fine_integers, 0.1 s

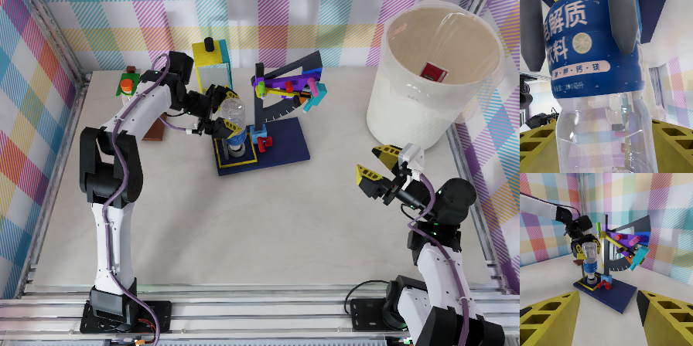R 268 -231 244, 69 72 4, 73 -69 0, 54. L 450 53 164, -1 -88 -48, 99 -6 10, 62. Camera -166 -6 948, 50 1 -87, -1 -100 -1
26846,-23121,24378,-17070,-7291,-17669,5393,44966,5292,16409,16480,14610,-8724,6164

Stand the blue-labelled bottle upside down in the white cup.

26778,-23079,24596,-17036,-7348,-17792,5400,45007,5197,16216,16534,14279,-8777,5635
